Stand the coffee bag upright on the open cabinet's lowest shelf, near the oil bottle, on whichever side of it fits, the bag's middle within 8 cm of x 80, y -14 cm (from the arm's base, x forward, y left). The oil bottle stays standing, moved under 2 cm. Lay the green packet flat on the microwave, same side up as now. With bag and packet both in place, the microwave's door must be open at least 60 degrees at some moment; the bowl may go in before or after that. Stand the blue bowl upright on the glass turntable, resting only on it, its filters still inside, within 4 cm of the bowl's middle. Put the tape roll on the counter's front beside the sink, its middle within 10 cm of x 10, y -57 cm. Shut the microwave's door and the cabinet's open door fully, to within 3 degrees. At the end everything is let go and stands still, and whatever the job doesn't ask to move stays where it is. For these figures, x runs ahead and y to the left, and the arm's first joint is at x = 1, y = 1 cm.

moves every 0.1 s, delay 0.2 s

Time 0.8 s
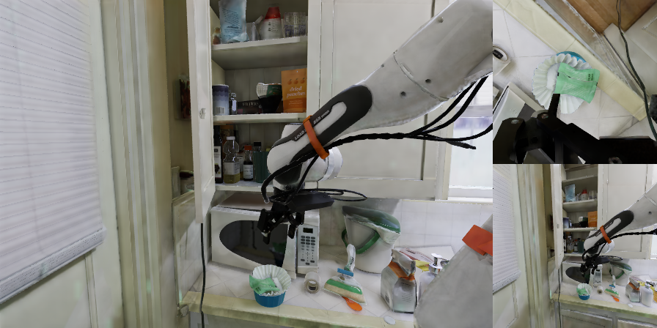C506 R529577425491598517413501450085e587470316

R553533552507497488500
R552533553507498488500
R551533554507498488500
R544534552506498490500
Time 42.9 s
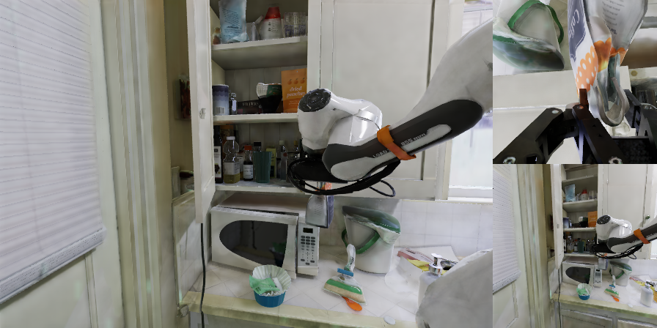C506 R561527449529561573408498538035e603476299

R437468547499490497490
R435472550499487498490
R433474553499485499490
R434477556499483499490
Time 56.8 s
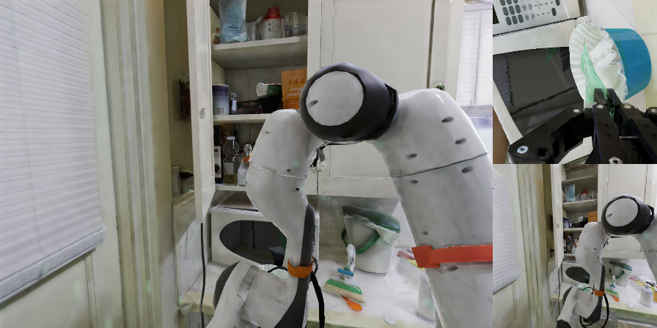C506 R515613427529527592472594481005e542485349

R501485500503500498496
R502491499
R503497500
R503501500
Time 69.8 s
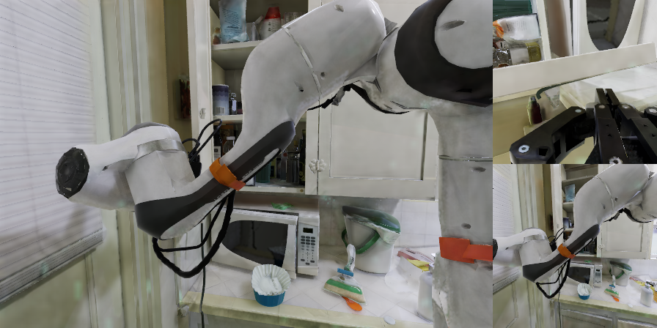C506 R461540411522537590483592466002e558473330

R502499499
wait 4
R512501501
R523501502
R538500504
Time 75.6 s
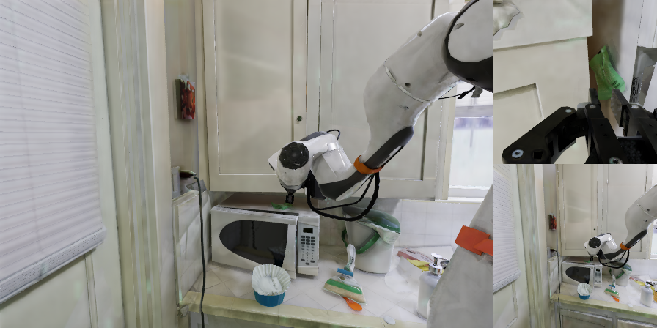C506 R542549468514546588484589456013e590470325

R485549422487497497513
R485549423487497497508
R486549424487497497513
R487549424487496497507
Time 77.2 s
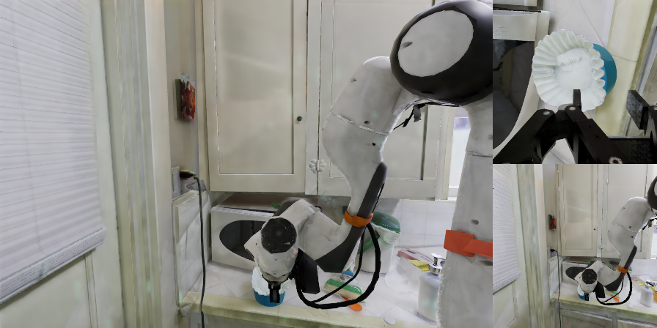C506 R522609424506573568493568427047e573471337

R495502496
R497497495
R498495493
R499496493
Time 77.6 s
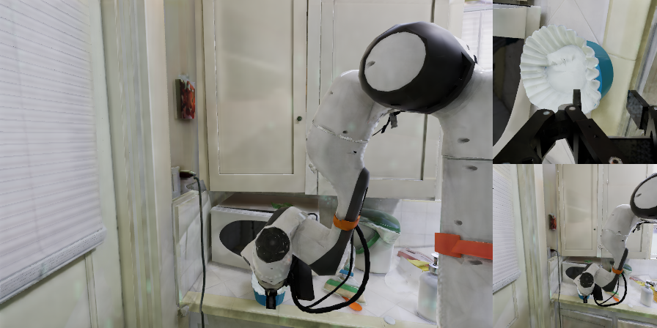C506 R521615426507574567493568427047e567473342

R500496493
R502496494
R504496496
R505496497
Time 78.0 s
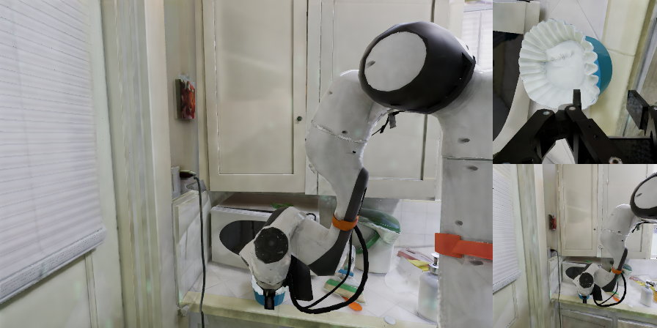C506 R519615425506574567494568427047e567473342

R505496498
R505497499
R503498500
hold
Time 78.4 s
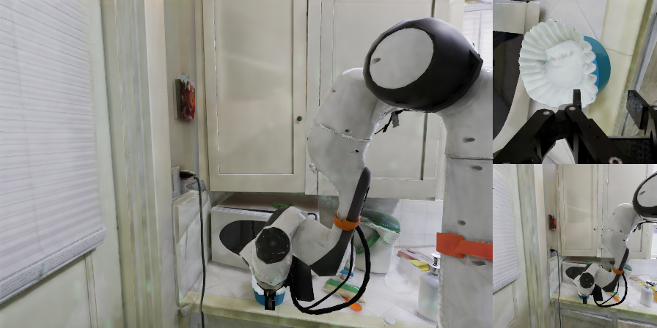C506 R520614424506573568493568427047e568473341

hold
hold
hold
hold
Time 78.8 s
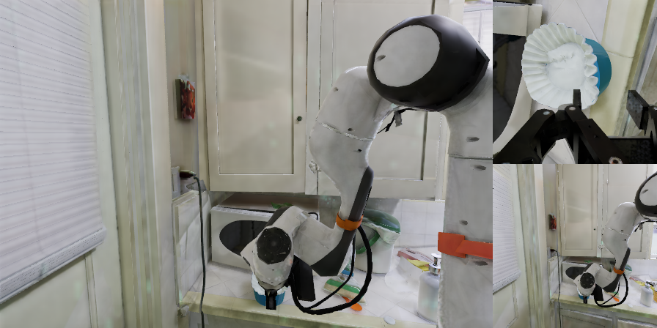C506 R520613424506573568493568427047e568473341

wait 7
R500509507
R500517513
R500524518
R498529522
R497530522
R496528520
R496525518
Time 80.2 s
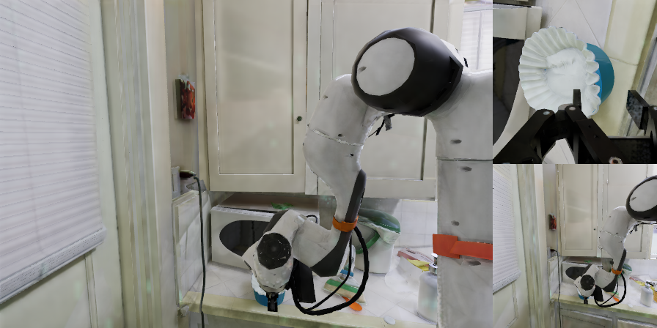C506 R522619428507572569495569428047e564475345

R496522516
R497520515
R498520514498501502500
R498516510498501503460
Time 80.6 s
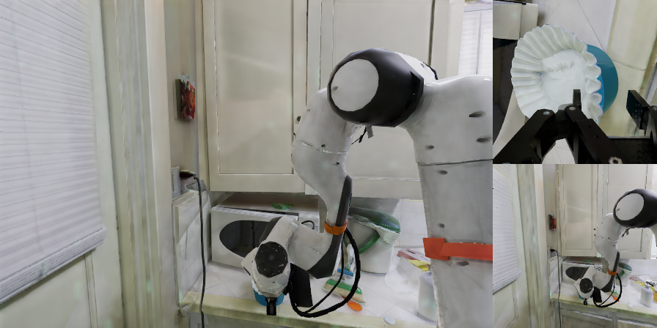C506 R521623432508571569496570429047e558478350

R497512506498500503460
R497509504498500503460
R497506502498500503465
R498505501497500503475
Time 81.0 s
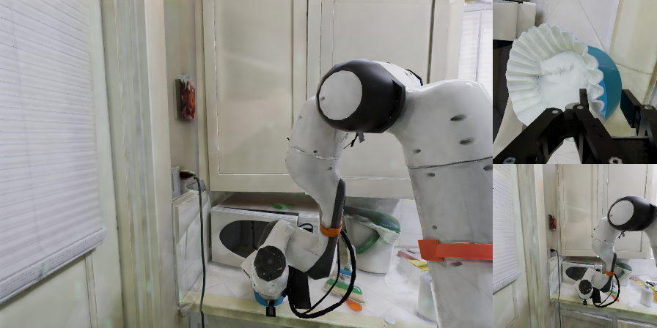C506 R521626435509571570496570429030e555480353

R498505501497500503481
R499505501498500503482
R499505500498500502482
R499505498
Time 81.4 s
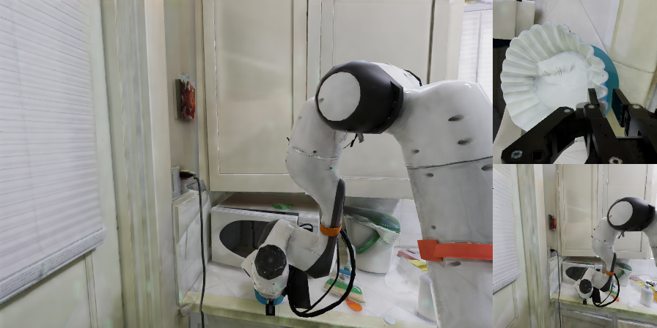C506 R521626436507572569494569428018e555480353

R498505497
R498505496
R498504496
R499496496
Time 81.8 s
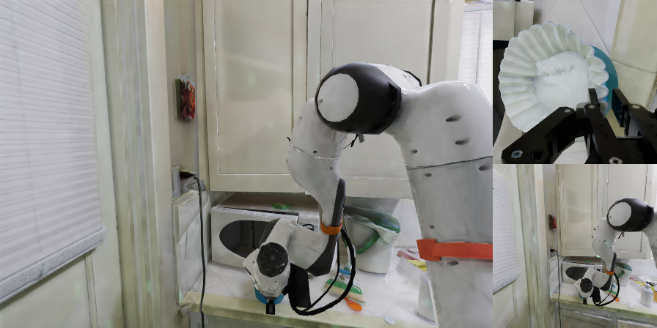C506 R521627436506573568494569428018e556480354

R499489496
R499481494
R498473492498500500490
R498464488497500500490
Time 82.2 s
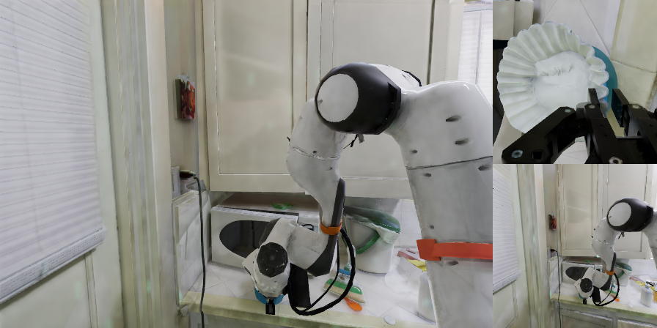C506 R521627436506573568493568427017e556480354

R500457486497500499490
R503456484
R506458483498500499490
R508468485
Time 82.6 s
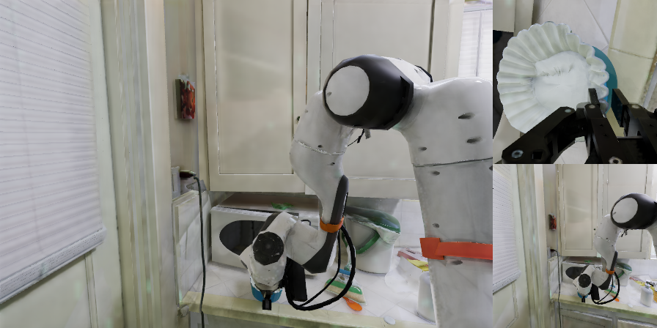C506 R518622434506576565493565425017e559478351

R508476488
R509483491
R509487493
R508488495
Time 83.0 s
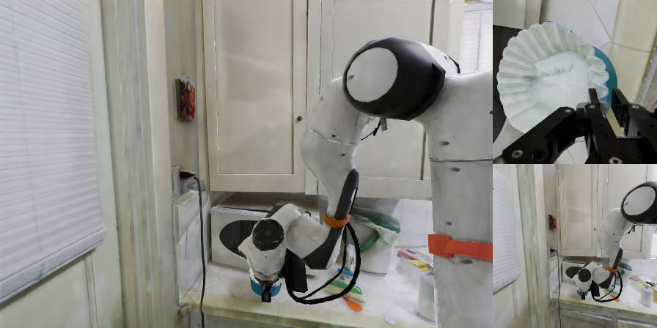C506 R518616432505577564493564423017e564475346

R508488496
R507488497
R506489499
R505492500
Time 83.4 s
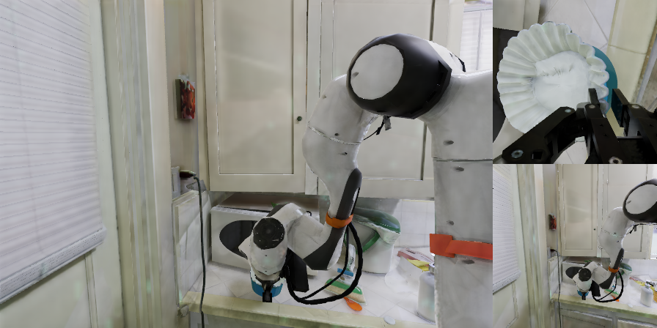C506 R518615430506577563493563423017e565474345

R503496501
hold
R499502501
R498502501
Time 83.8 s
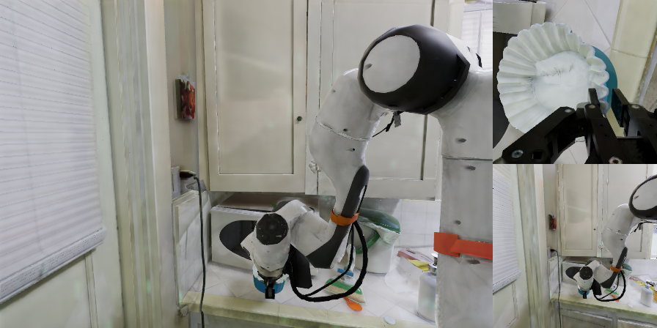C506 R520612430506577564493564423017e568473343

R497502501
R497502501
R498503501
R498503501
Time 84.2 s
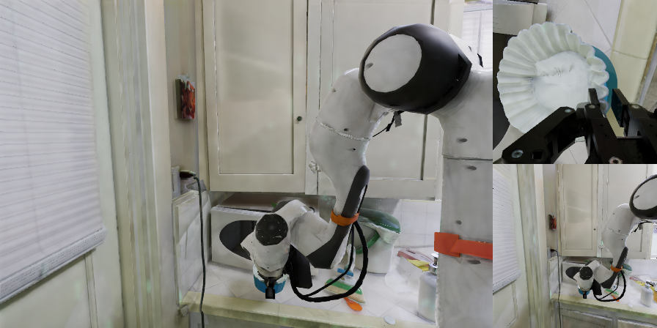C506 R520612430506577564494564424017e568473343

R499503502
R499502502
R499501502
R498501502
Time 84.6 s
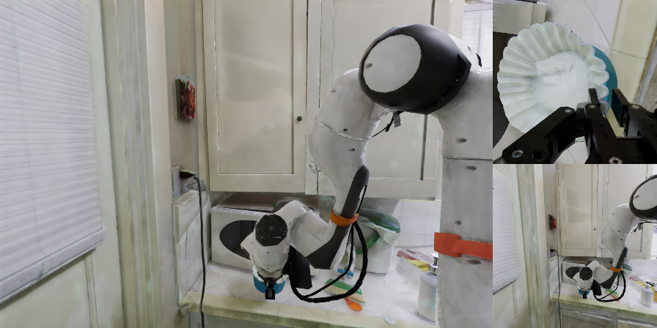C506 R520613430507577564494564424017e568473343

R497500502
R497500502
R498500502
hold
hold
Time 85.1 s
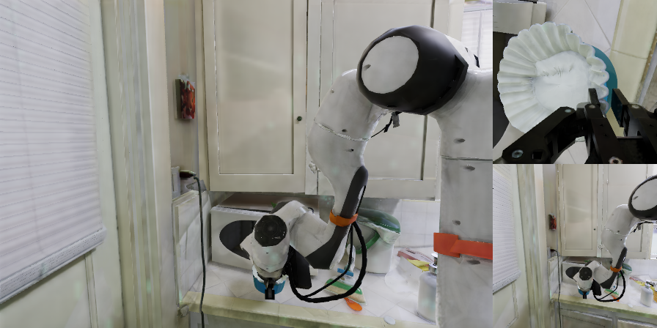C506 R520613430507577564494564424017e568473343

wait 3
R511501498500504501490
R522502496500508501490
R539504494500512500490
R553505490499516500490
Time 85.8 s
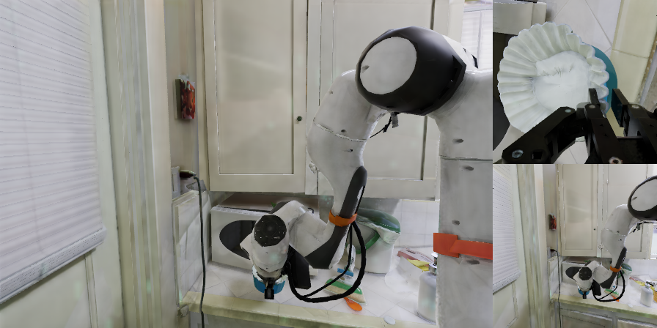C506 R520613431507576564492564424017e567473343

R563505487499519500490
R569503486499520501490
R565506486499517501490
R559510487499514501490
